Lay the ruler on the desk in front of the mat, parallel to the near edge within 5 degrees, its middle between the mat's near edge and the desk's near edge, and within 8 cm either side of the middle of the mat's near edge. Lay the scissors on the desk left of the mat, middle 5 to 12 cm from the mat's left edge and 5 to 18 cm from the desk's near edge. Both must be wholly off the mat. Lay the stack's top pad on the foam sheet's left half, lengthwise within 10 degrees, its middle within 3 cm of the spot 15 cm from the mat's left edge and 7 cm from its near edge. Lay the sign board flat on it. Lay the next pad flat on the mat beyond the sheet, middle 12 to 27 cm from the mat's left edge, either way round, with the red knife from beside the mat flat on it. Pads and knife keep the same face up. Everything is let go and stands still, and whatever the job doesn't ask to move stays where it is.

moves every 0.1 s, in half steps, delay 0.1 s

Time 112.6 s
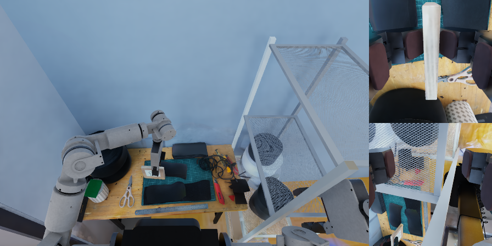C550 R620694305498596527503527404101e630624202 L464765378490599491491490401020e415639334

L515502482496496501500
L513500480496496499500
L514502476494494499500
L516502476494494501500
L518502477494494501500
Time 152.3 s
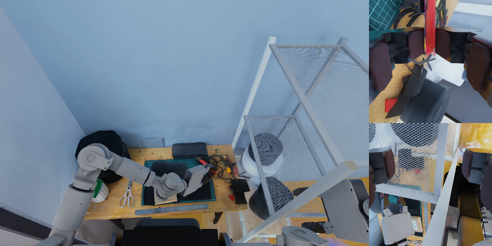C550 R620694305498596527503527404101e630624202 L550778385563556553534418546020e418665344

L481500519497490504500e512476490
L480498521497490504500
L481498519497490504500
L480496521497490504500
L486498514498492502500
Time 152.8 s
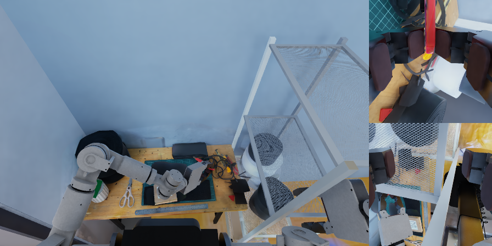C550 R620694305498596527503527404101e630624202 L545777390557560557532420552020e420661343

L484498514498492502500
L478502513495490503500
L477500517495490503500
L477500517497490504500e510480489
L477500517497490504500e512478488
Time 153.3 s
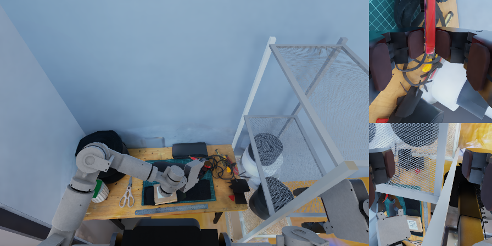C550 R620694305498596527503527404101e630624202 L540777393550563560529423557020e421658342

L477498515497490504500
L484498512498492502500
L483500507498492502500
L476502508497492504500
L474502510497490504500
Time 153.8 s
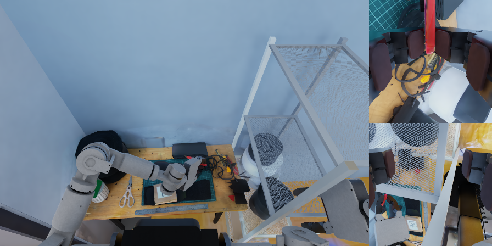C550 R620694305498596527503527404101e630624202 L534778396543566562526425561020e423655340

L474500510497490504500
L474502508495490503500e510484489
L474502510495490503500e512482490
L482498509499492504500
L483500505498492502500
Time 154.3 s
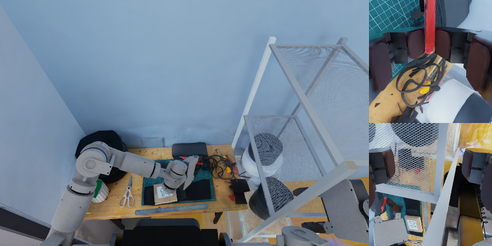C550 R620694305498596527503527404101e630624202 L528778399535569563523428566020e424652338

L477504502498492502500
L473504502497490504500
L473502502495490503500
L473502502495490503500
L471502503497490504500e508488491
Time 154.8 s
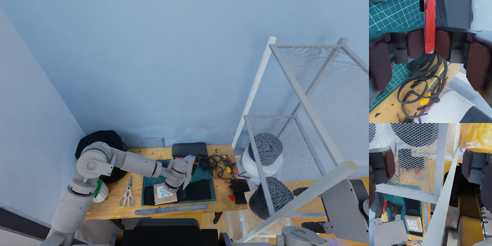C550 R620694305498596527503527404101e630624202 L521779399527572564519431570020e425651337

L477502502497492504500e509488491
L478502500497492504500
L476502498498492502500
L474504496498492502500
L474504498497490504500
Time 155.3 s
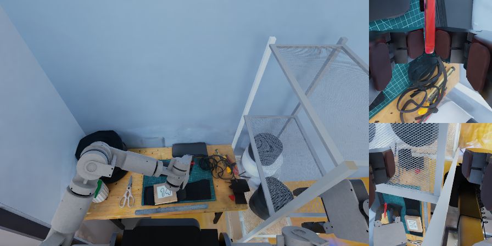C550 R620694305498596527503527404101e630624202 L514780399520574564515433573020e427650336

L472504497497490504500
L474504496498492502500
L474504496497492504500
L482504497498494502500
L484504497498494502500
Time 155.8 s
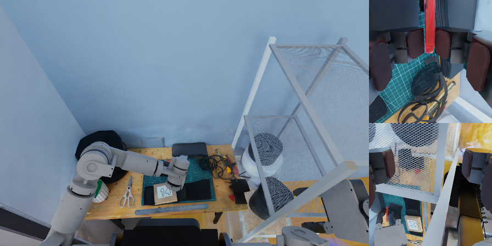C550 R620694305498596527503527404101e630624202 L506780399512576564511435575020e427650336

L476504496497492504500
L474504496497492504500
L472506496496490501500
L472506496496490501500
L474504496497492504500
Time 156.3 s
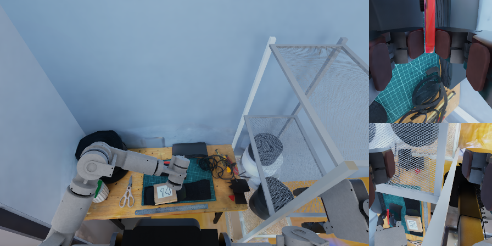C550 R620694305498596527503527404101e630624202 L500781398506578562508437577020e427650336

L474504498497492504500
L482504497498494502500
L490510498
L494518499500498500500
L494520499
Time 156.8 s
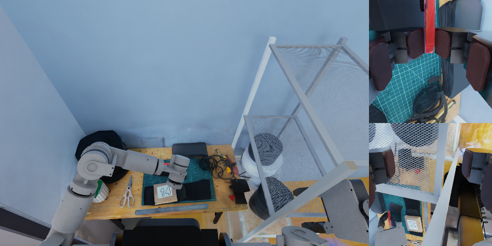C550 R620694305498596527503527404101e630624202 L496783397502579561504439579020e427651337

L494520497498498502500
L494516499
L496514499
L498512500500498500500
L498512500
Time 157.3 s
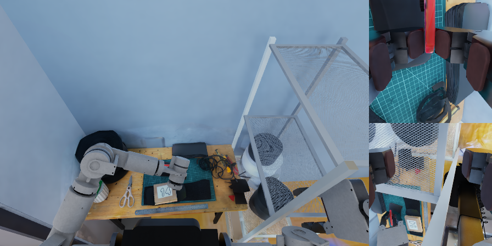C550 R620694305498596527503527404101e630624202 L494787397500579561504439579020e427655338

L500512498
L500510500
L500510498
L500508500
L500508500
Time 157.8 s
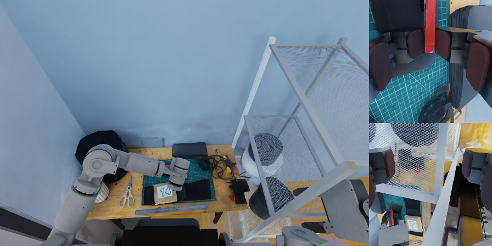C550 R620694305498596527503527404101e630624202 L494790397499579561503439579020e426658340

L500506500
L500502498488500500512
L500498500476500500512
L501494504472498499518
L500494502468498499516e481494505
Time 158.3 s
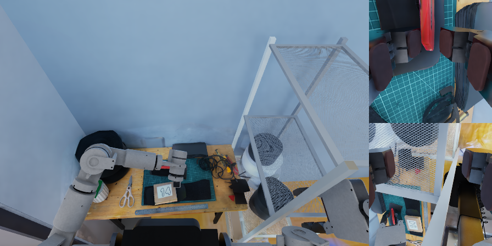C550 R620694305498596527503527404101e630624202 L494790396499586551505449586037e423660342

L500498500468496499520e494498501
L497496506469496501516
L500500500478498500506
L502504498488498500500e511504498
L501504496490500500500e513496494
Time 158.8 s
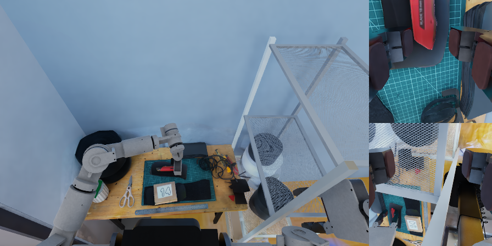C550 R620694305498596527503527404101e630624202 L495790396499596527503473596063e420664344

L498502500490500500500
L500502498490500500500
L500504498490500500500
L500504498492498499500
Le505494497
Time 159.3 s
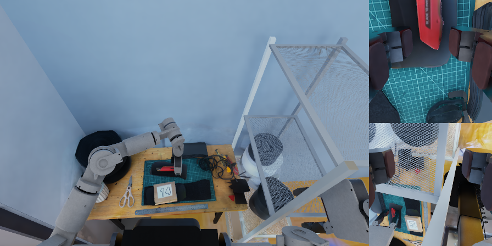C550 R620694305498596527503527404101e630624202 L495790395498598518504482598063e423667343

Le505488495
hold
hold
hold
L500488498500500500510
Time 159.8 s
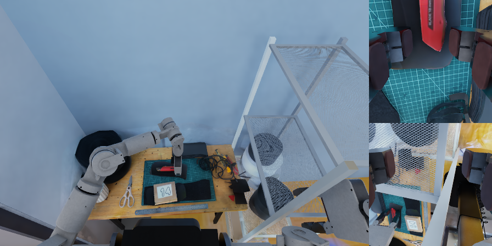C550 R620694305498596527503527404101e630624202 L494791395499599517503483599063e424666343

L501476496500500500510
L501472494
L501472494
L501472496
L501472496
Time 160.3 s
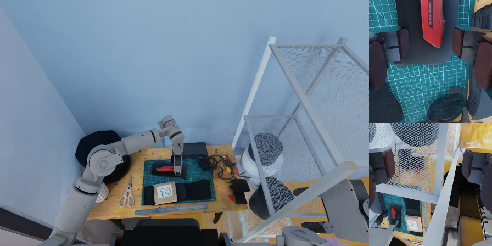C550 R620694305498596527503527404101e630624202 L494786394498599517503483598073e424663342

L500480498e504474490
L500480498502500500511e504472490
L496474499502500502510
L499472496
L501470496
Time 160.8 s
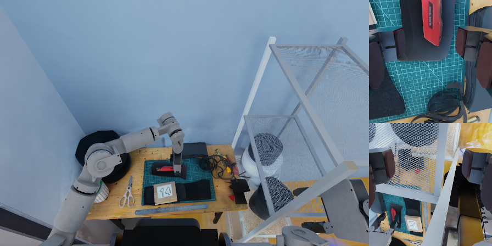C550 R620694305498596527503527404101e630624202 L494780392497598517503483598082e424658340

L501470496
L501472496
L500480498
L501480496500500498510e500476490
L501476496500500500511e500472488
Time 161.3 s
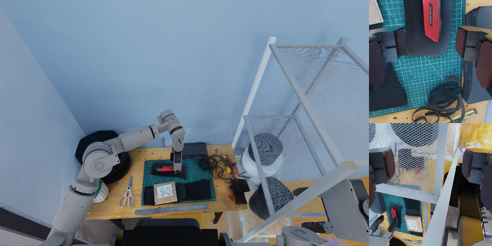C550 R620694305498596527503527404101e630624202 L495773391498599517503483598085e424654339

L498470498
L500470498
L501472496
L501472496
L500480498
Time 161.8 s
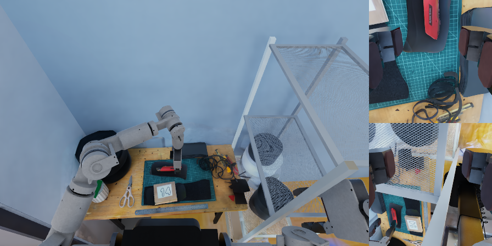C550 R620694305498596527503527404101e630624202 L494766390497598517503483598092e424649337

L500492498
hold
hold
hold
hold
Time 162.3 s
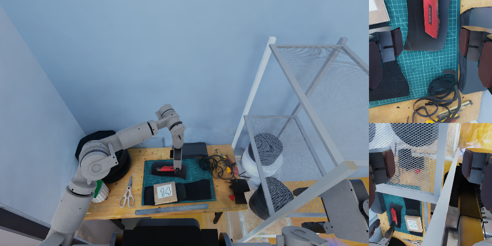C550 R620694305498596527503527404101e630624202 L494764390497598517503483598092e424648336

hold
hold
hold
hold
hold
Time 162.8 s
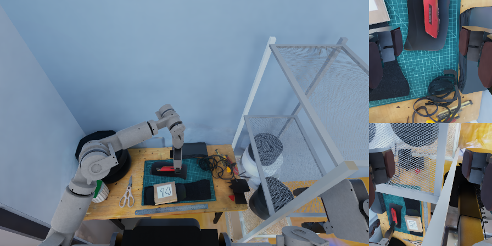C550 R620694305498596527503527404101e630624202 L494764390498598517503483598092e424648336

hold
hold
hold
hold
hold
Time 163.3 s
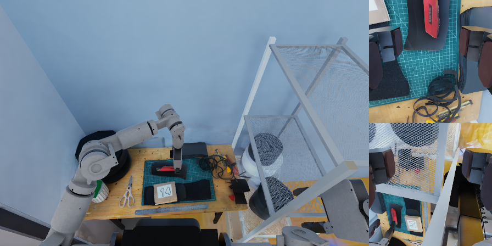C550 R620694305498596527503527404101e630624202 L494764390498598517503483598092e424648336

done
